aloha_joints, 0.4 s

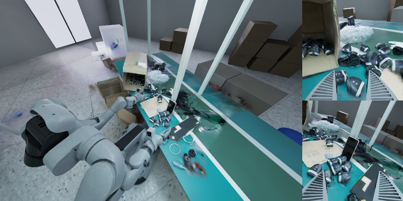R joints -156 5 4 -166 -21 -23 16, 356 -255 186, 92 1 -40, 14 -94 31, 119. L joints 77 -2 22 -110 -19 53 44, 670 117 111, 86 16 -48, 14 -99 -8, 74. Camera -2 -358 871, 59 33 -73, 50 -87 1
[1.348, -0.031, 0.388, -1.926, -0.330, 0.932, 0.770, 0.62, -2.729, 0.090, 0.077, -2.903, -0.374, -0.406, 0.285, 0.99]

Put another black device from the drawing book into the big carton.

[1.357, -0.090, 0.413, -1.892, -0.270, 0.903, 0.761, 0.63, -2.729, 0.090, 0.077, -2.903, -0.374, -0.406, 0.285, 0.99]
